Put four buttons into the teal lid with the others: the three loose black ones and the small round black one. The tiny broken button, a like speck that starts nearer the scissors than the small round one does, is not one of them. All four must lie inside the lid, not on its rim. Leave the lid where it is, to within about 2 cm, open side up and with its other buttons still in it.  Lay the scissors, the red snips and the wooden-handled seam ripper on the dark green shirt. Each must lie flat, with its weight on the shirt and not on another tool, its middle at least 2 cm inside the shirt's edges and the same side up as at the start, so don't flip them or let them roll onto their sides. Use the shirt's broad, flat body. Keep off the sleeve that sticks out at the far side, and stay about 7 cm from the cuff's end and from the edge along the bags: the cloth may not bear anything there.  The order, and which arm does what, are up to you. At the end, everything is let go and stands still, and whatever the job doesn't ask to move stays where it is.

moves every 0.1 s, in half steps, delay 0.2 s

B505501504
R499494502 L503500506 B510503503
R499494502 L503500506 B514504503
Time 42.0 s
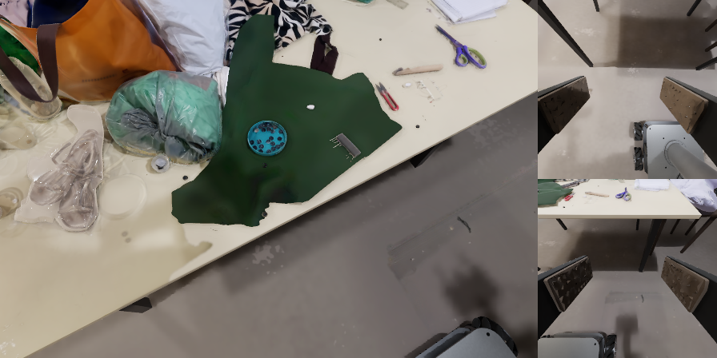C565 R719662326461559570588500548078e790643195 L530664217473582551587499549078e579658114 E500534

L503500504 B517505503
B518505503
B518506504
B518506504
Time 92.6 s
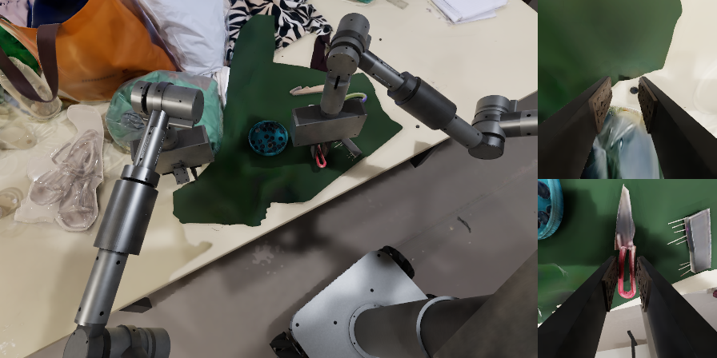C565 R531678350501600500598499518020e611641336 L451678333500600501403500474028e444616243 E500534

R495500496 L496500499
R496500495 L496500499e488482499
R498500496 L496500499e487480500
R497500498500502500500 L494498501
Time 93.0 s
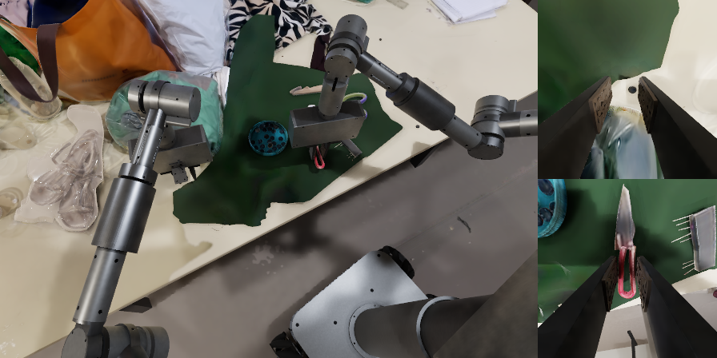C565 R530678349501600500598499518020e610640336 L450678333501600501403501475028e444616243 E500534

R495500496 L496500502
R495500496 L496500502
R495502496 L496500499
R495502496 L496500499e490482503
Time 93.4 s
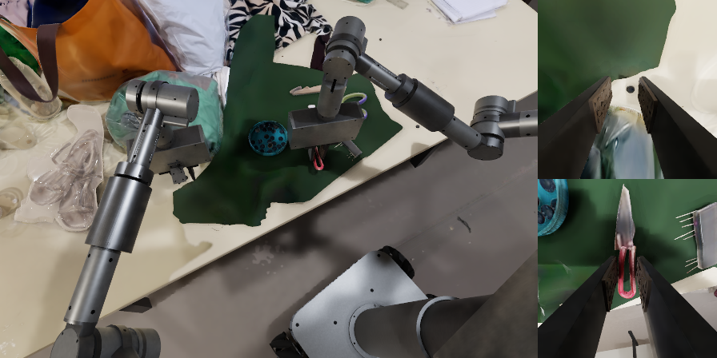C565 R529678348501600500598499518020e609640335 L449678333501600501403501475028e442613243 E500534

R497500498 L496500499498500499500e490478503
R498498499 L494498501
hold
hold
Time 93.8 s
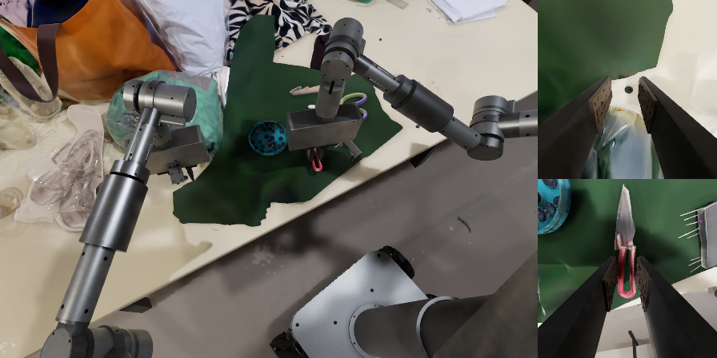C565 R529678348501600500598499518020e609640335 L449678333501600500403501475028e441611243 E500534

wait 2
R500504500 L497508508
R500508500 L493518512
R500510500 L494522515
R498510499 L495522516499502502500
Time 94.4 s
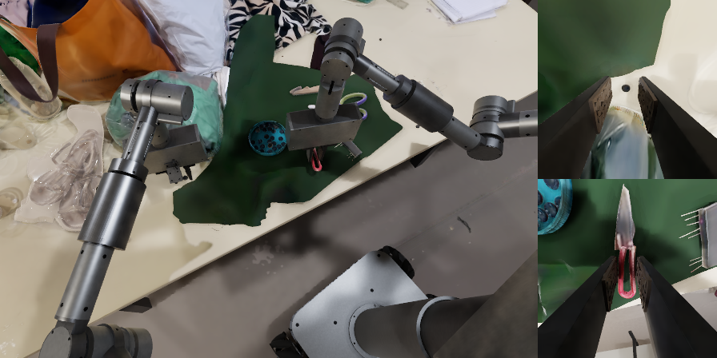C565 R528678348501600500598499518020e609640335 L446680334501600500403501474028e442610244 E500534

R500510500500500503500 L492522517e508486519
R500506500 L496514512e502484514
R501512498 L498514503
R500520500 L500520500
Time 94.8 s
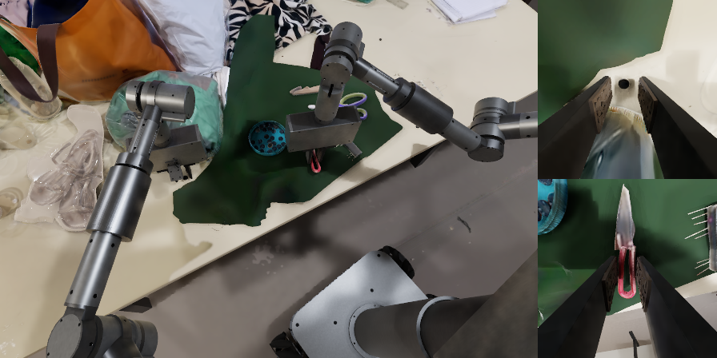C565 R528680348500600500599500517020e610641334 L447685338501600499403501476028e443610247 E500534

R500518500 L500518500
R500512500 L500514500
R500506500500500500517 L500508500498500499494
R500500500500500500517 L500502500498500499494e496490502
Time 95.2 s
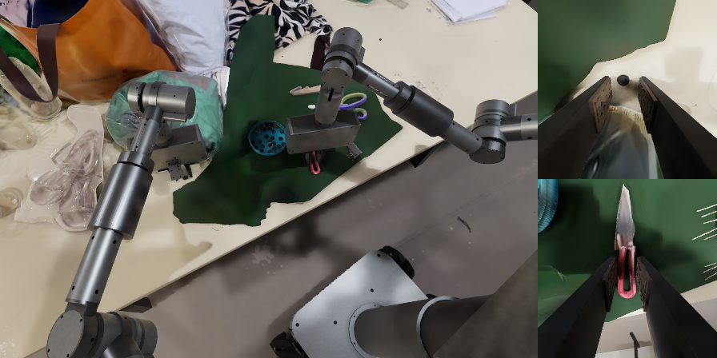C565 R528683348499600500599501517020e611642334 L446686339500600500403500475028e444609248 E500534

R501500498500500500506 L500500500500500500489e494490501
L498500499500500500489
Re500498510 L500500500500500500491
Re500498510 L500500500500500500492
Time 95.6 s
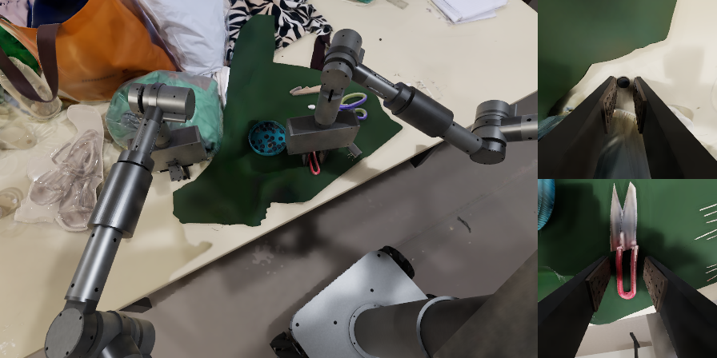C565 R528684348499600500599501517036e611642334 L446687338500600500403500476014e443608248 E500534

L501500498500500500493
L500500500500500500495
L500500500500500500495
R500488500 L500492500500500500504
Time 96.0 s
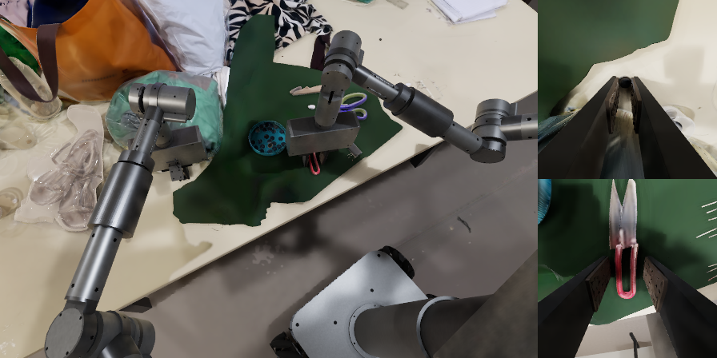C565 R528684347499600500599501517036e611642335 L446687339500600500403500476012e443608248 E500534

R500476500 L500484500
R500472500 L500480500
R499470502 L500480500
R499476502 L500486500
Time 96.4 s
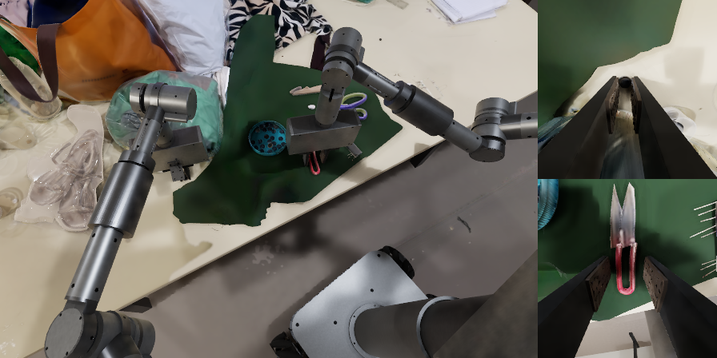C565 R528681347500600500598500517036e611641335 L446686338501600499403500476012e443608248 E500534

R500476500 L500484500
R500474497 L500482500e490478500
R498470499 L499480502e487474500
R499470502 L497480500
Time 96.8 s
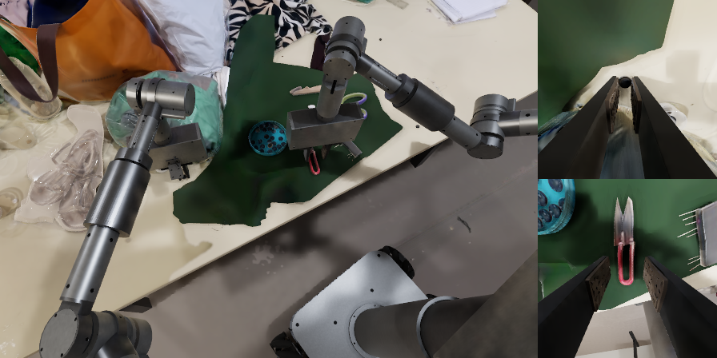C565 R528676347500600500599500517036e609639336 L446683338501600499403501476012e442607248 E500534

R499476502 L500484500
R500488500 L500492500
hold
hold
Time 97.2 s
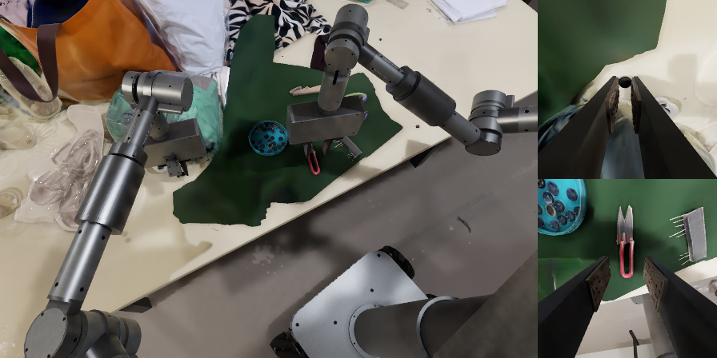C565 R528671347500600500599500517036e608638337 L446680338501600499403501476012e441604248 E500534

hold
R507502510e507504508
R528506539498496503500e529518527
R560512573495490506500e563534553
R598520599496484509500e597546571
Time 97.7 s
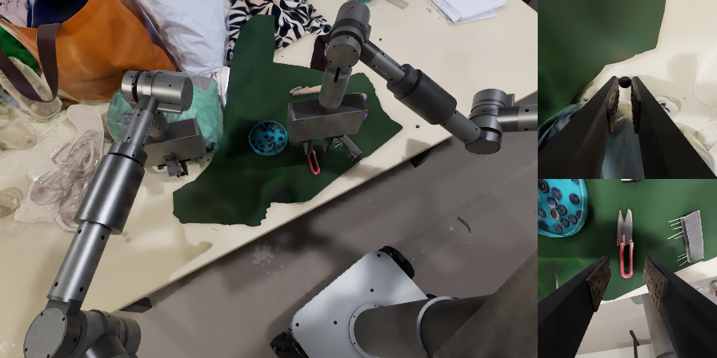C565 R530671350498600499598502519036e612640341 L446680338501600499403501476012e441604248 E500534

R630526609498478509500e631552579
R660530600501470506500e656546579
R682528578504464501500e675536568
R691524553508460496500e683522554
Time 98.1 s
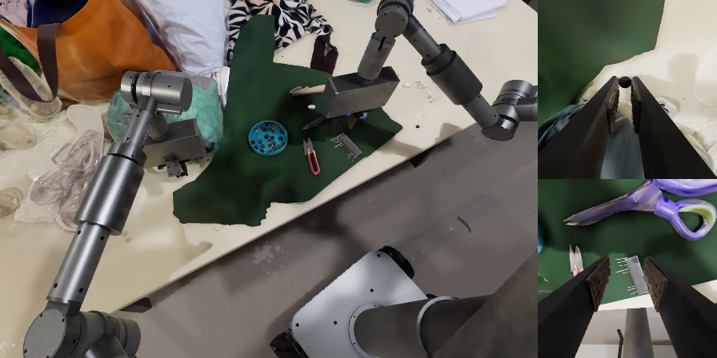C565 R551674369492600497594508533036e630647352 L446680338501600499403501476012e441604248 E500534

R686522526509458492500e677508539
R664518502506460489500e655494525
R628512490503468490500e619488515
R579506492500480493500e572488507
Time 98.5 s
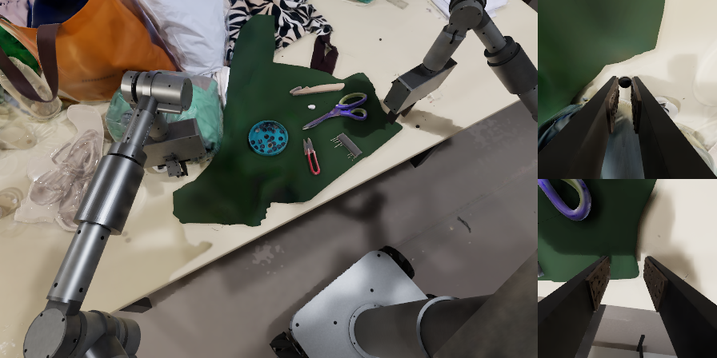C565 R588678377496600500580504560036e665651363 L446680338501600499403501476012e441604248 E500534

R531502496500492497500e526494502
R508500499
hold
hold
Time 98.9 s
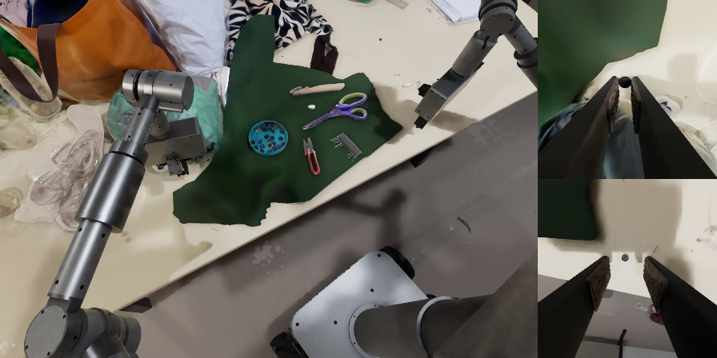C565 R603680376500600500572500569036e680649364 L447680338501600499403501476012e441604249 E500534

hold
L517500500e504508501
L560498500502496501500e516528502
L601490499505492504500e526546502
L622484497506492502500e535558504
L605478497507490500500e534554501
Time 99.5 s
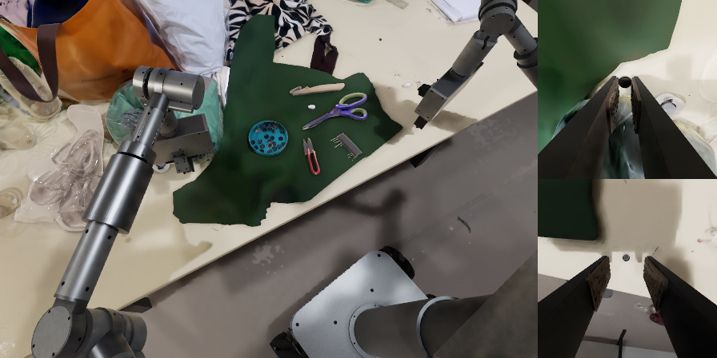C565 R603680376500600500572500569036e680649364 L457677339499600501404499472012e443608249 E500534

L568484499507492500500e524538498
L527494500e510516497
L506500499
hold
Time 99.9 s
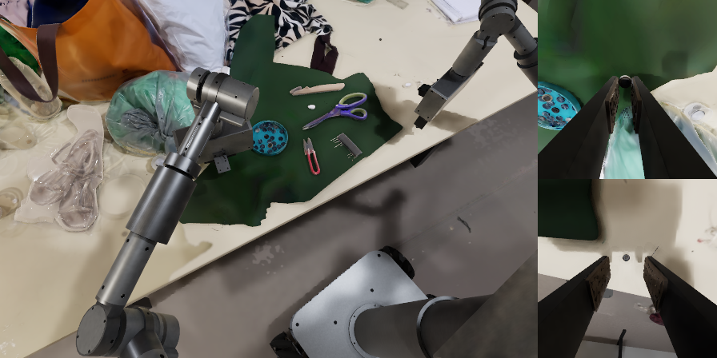C565 R603680376500600500572500569036e680649364 L473674339498600506405500468012e449615249 E500534

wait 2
L529506535508494503500e523506520
L599512608524486511500e577514563
L664510654536484515500e621514592
L655498626532492511500e609508575
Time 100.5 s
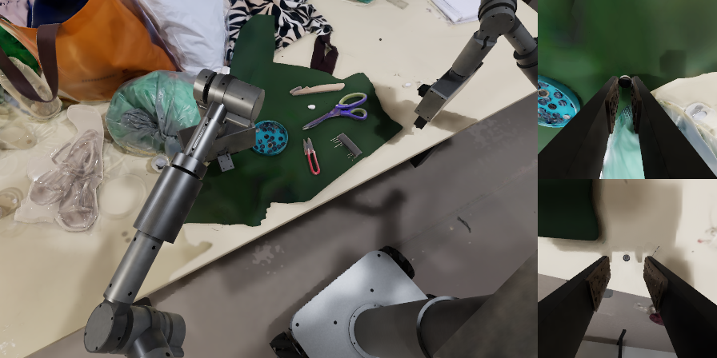C565 R603680376500600500572500570036e680649364 L475676344495599510407499462012e452617252 E500534

L576494555516500505500e553502533
L518496513
hold
hold
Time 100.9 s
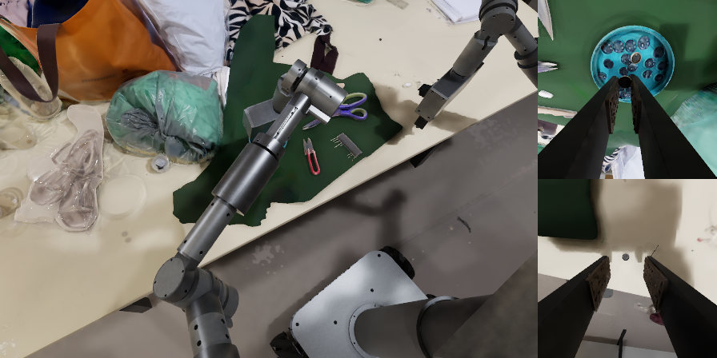C565 R603680376500600500572500569036e680649364 L501675365489596527409501459012e469619264 E500534

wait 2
R497512500500500500494 L496504499
R496524502501500498494 L494506498
R496528502501500498493 L493506500
R496528502500500500494 L494506501
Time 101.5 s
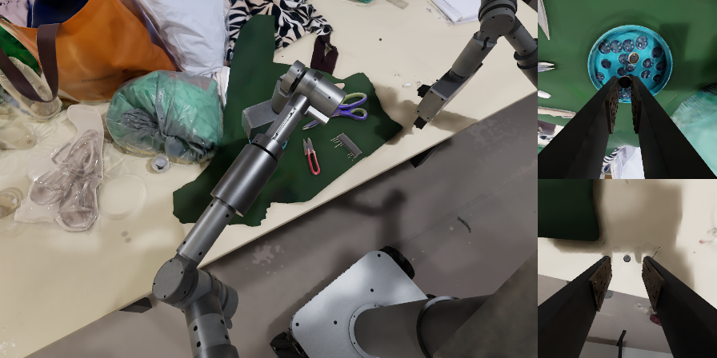C565 R603682376500600500572500570031e680650363 L500676364488596527409501458012e469619264 E500534

R497520500 L496506499
R500514500 L491508498
R500510500 L487512500
R500510500 L484514501
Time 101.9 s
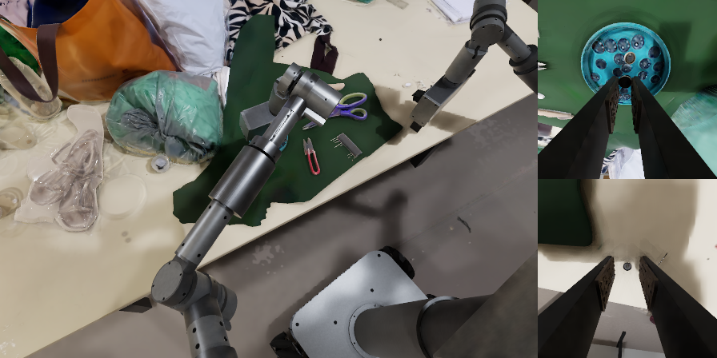C565 R602686376500600500572500570026e681650362 L499677364489596527409501458012e468619263 E500534

R500510500 L486516499
R500506500500500500494 L491510498500500500516
R502502501500500500494 L497502500500500500516
R502502501498500499489 L500500500500500500507
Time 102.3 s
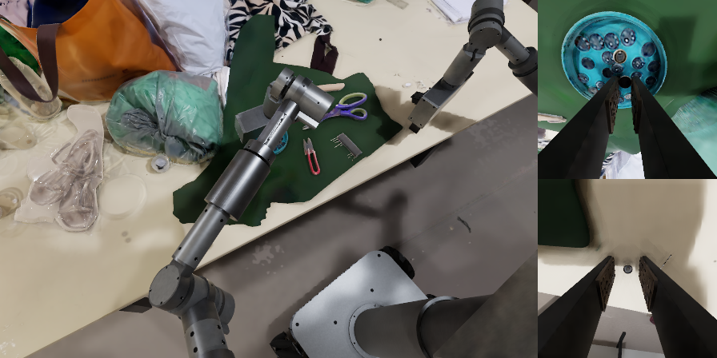C565 R602687376500600500572500570025e682650362 L496679364489596527409501458016e468620262 E500534

R500500500500500500489
R498498496500500500491
R498498496500500500493
R498498499500500500495
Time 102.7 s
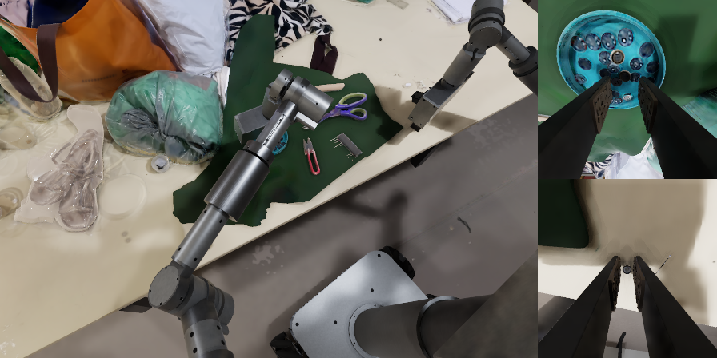C565 R602687376500600500572500570011e682650362 L496680364489596527409501458028e467620262 E500534

R500500500500500500495
R500500500500500500495
R500488500500500500504 L500492500
R500476500 L500484500
R500472500 L499480502
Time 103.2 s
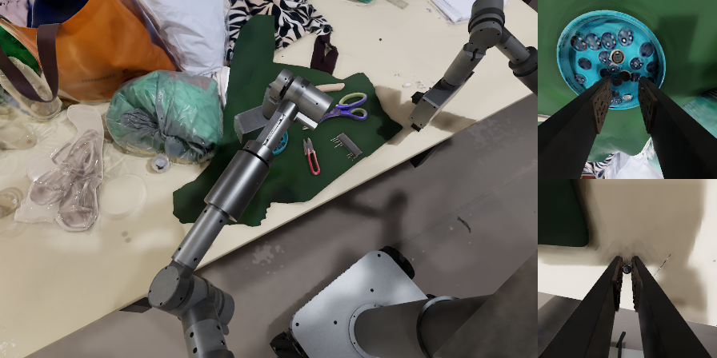C565 R602687376501600500572499570009e682650362 L496680364489596527409501458028e467620262 E500534

R500470500 L500480500
R499474502 L500482500
R499476502 L500484500
R500474500 L500482500
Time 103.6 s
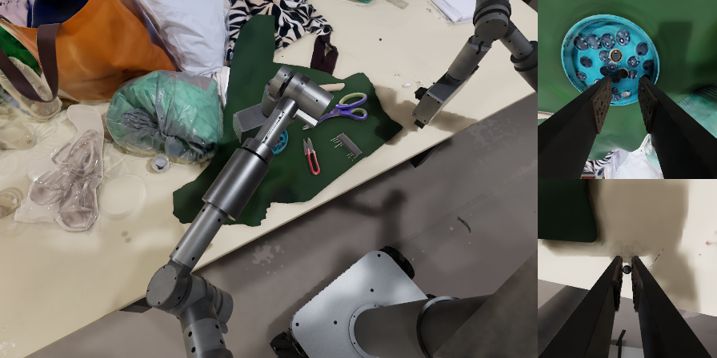C565 R602681376501600500572499570009e679649364 L496677364488596526409501458028e467619262 E500534

R500470500 L500480500
R499470502 L499480502
R497474500 L499484502
R498488499 L500490500
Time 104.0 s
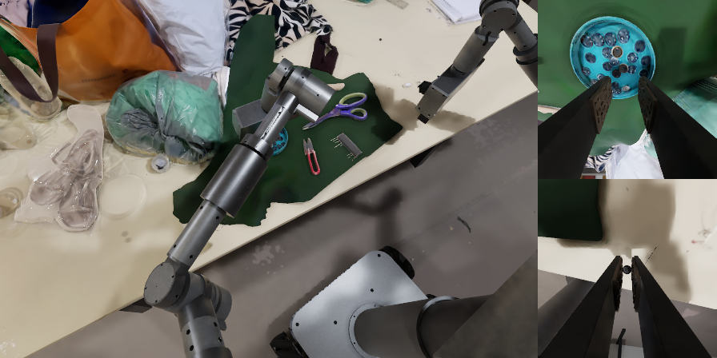C565 R602675376501600500572499570009e677649366 L495673364488596526409501458028e466618263 E500534

hold
hold
hold
L495502486497498498500e494502495
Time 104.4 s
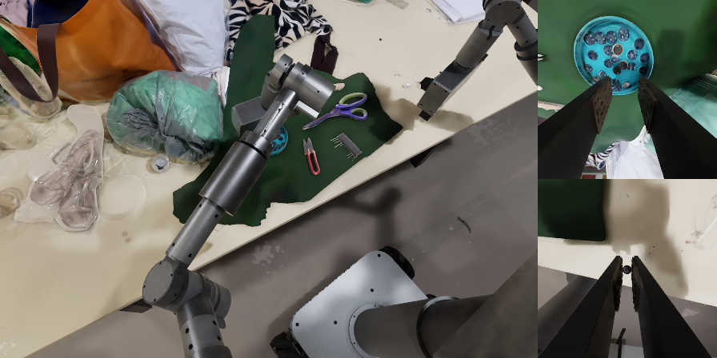C565 R602674376501600500572499570009e676648367 L495672364488596526409501458028e465618262 E500534

L481504446490492493500e475514474
L465506396485486486500e451526443
L451506353480482483500e433534417
L442500328476480485500e429536399
L439492319477482488500e433530392
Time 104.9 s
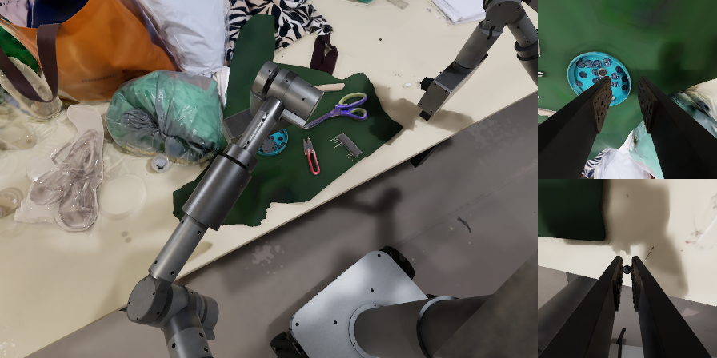C565 R602674376501600500572499570009e676648367 L490671345495598517413504450028e458621253 E500534

L444486328479486492500e441524393
L454486358484490495500e456514412
L472492411491494498500e475508444
L489498464e490502477
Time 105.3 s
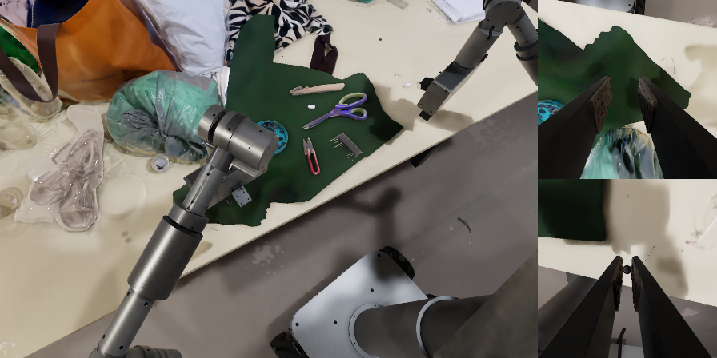C565 R602674376501600500572499570009e675648367 L479668310501600502419502441028e446626235 E500534

L498500493
hold
hold
hold
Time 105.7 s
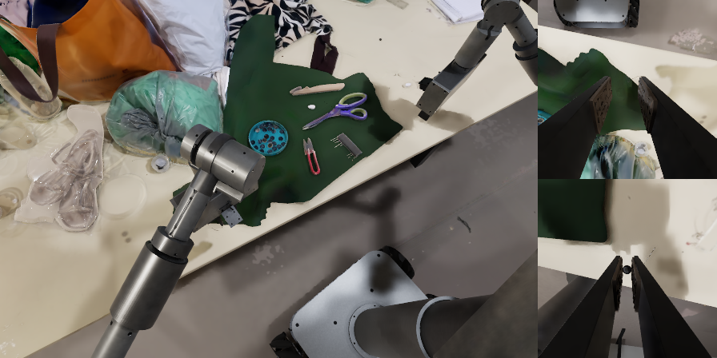C565 R601674376501600500571499570009e674648367 L477668305500600500420501440028e444627228 E500534

R483502502499498502500e489500502
R434506505498494509500e462500504
R370510506499486517500e428498506
R315510503502478524500e396494504
R279506494507472528500e376486502
R260500482511468528500e362476497
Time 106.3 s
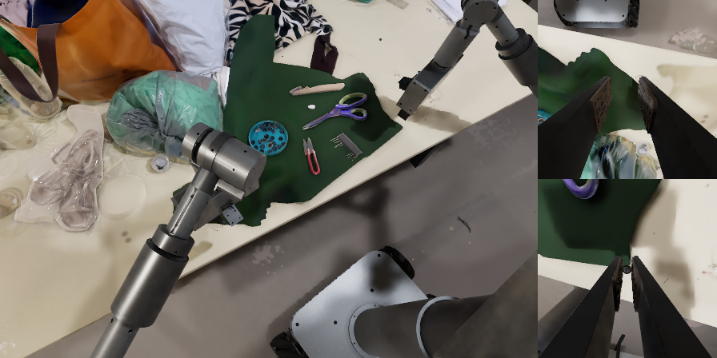C565 R578676377489599499564507576009e661647368 L477668306500600500420501440028e444627229 E500534

R256494469514466528500e360466490
R267488457518466526500e366458482
R292484454523468522500e378454476
R329482454524470518500e398456476
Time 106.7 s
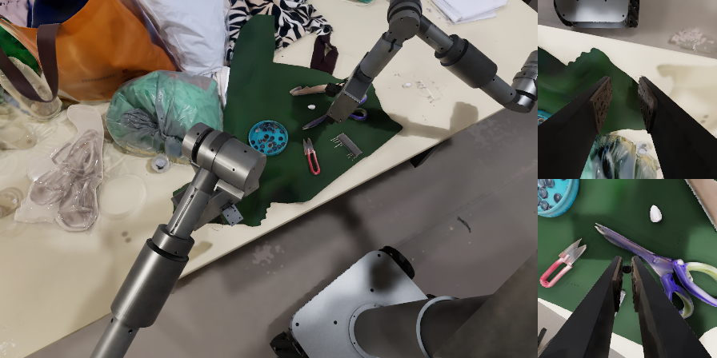C565 R534676374471596503545510588009e638643367 L477668306500600500420501440028e444627229 E500534

R373484462519476512500e424462478
R425488476512486507500e454476485
R470494490505496504500e484490495
R495498496
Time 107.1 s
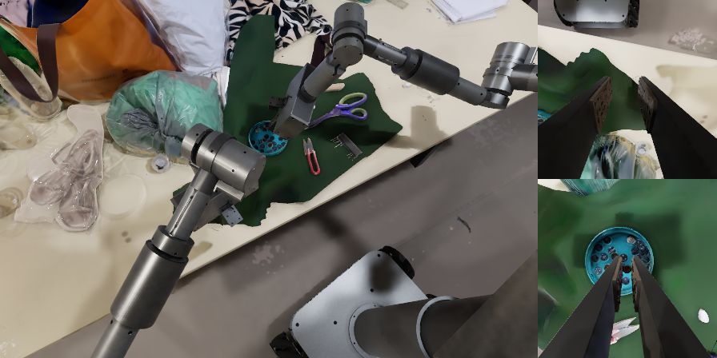C565 R501673365459591510527501596009e618635362 L477668305500600500420501440028e444627229 E500534

hold
hold
hold
hold
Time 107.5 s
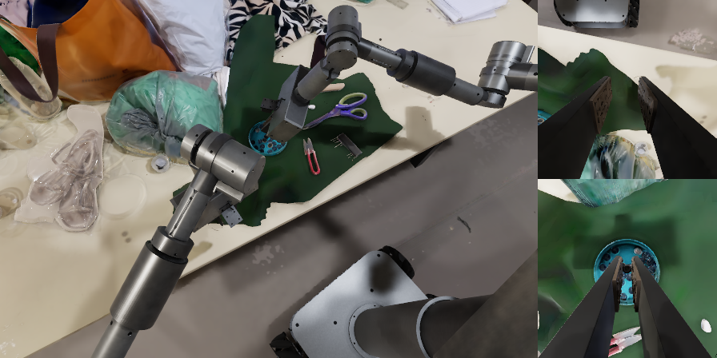C565 R498672364458590511525500597009e616634362 L477668305500600500420501440028e444627228 E500534

R496510505
R491518508
R491520508
R492518507e497510480
R495516506e495512476
R495516504
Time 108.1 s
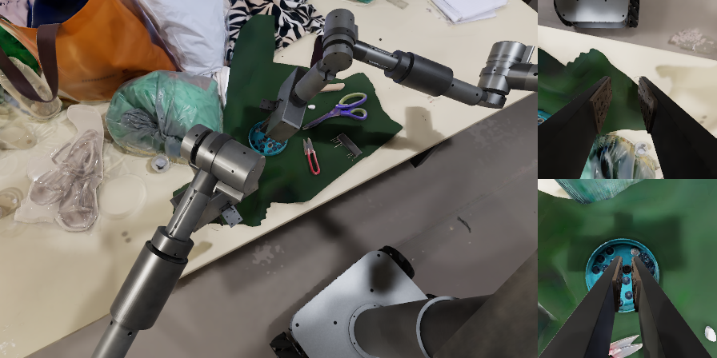C565 R497676366458590511526500597009e616634361 L477668305500600500420501440028e444627228 E500534

R495512504
R495510504
R495510504
R496510505e496508482
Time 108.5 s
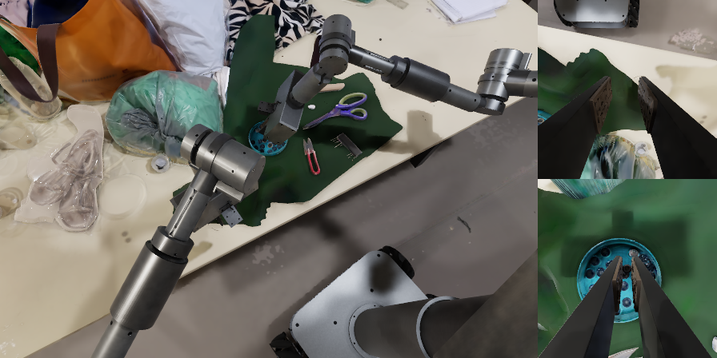C565 R496679367458590511526500597009e615636358 L477668305500600500420501440028e444627228 E500534

R498506503e497510478
R500502497500500500517
R500500497500500500517
R500500500500500500507
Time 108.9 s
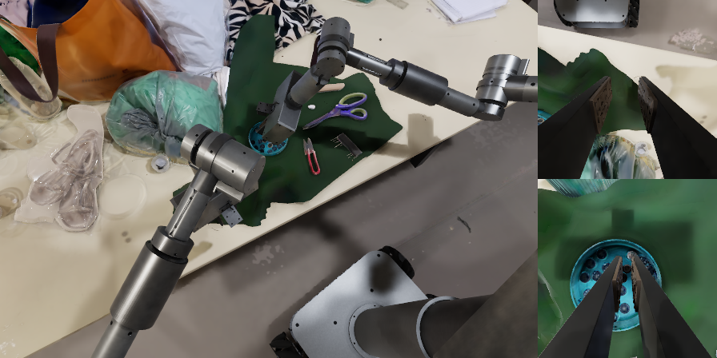C565 R496680368458590511526500597014e615637356 L477668305500600500420501440028e444627228 E500534

hold
hold
hold
R500488500
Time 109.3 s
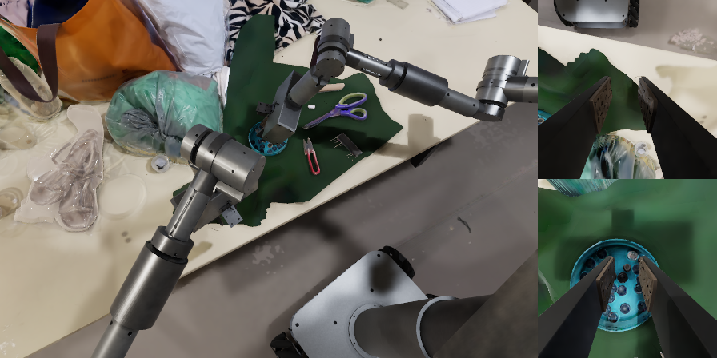C565 R496680368458590512526499597025e615637356 L477668305500600500420501440028e444627228 E500534

R500476500
R500470500
R500480500
R500492500e496502489
Re497504488
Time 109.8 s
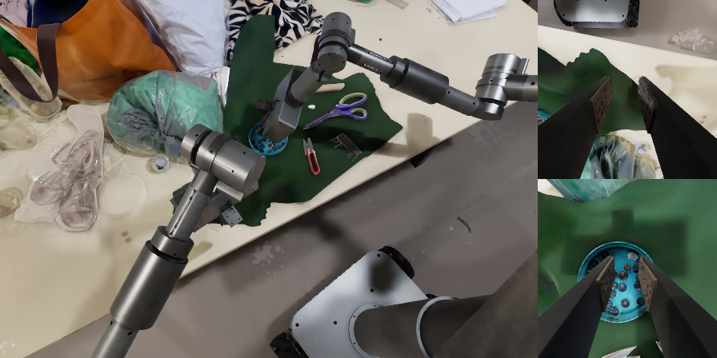C565 R496676368458590512525499597025e614636356 L477668305500600500420501440028e444627228 E500534

hold
hold
hold
hold
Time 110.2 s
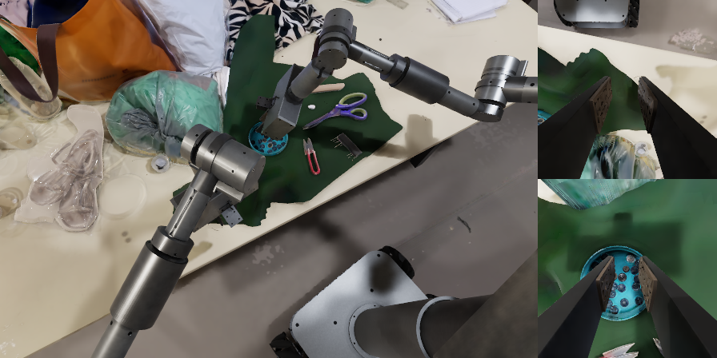C565 R495675368458590512526499597025e614636356 L477668305500600500420501440028e444627228 E500534

R508498496497502498500e501498506
R531490489490508493500e506492525
R565480477484514485500e513484545
R597476471481518475500e520476563
R624478469483522467500e524468571
R642480475486522462500e527466571
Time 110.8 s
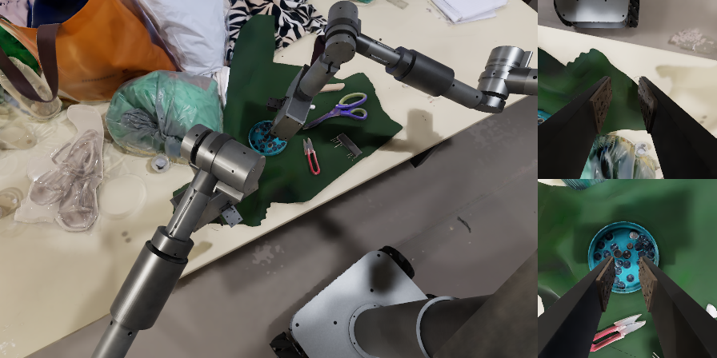C565 R509673363470595504536507593025e617633363 L477668305500600500420501440028e444627228 E500534

R642482485492518461500e527468563
R620486494497514468500e522472550
R577490498499510479500e514482531
R530496500500504490500e506492512
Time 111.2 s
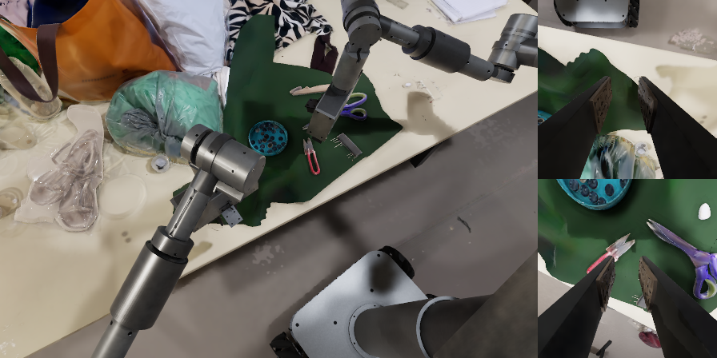C565 R534670358494600500550503587025e621628374 L477668305500600500420501440028e444627228 E500534

R504498501
hold
hold
hold
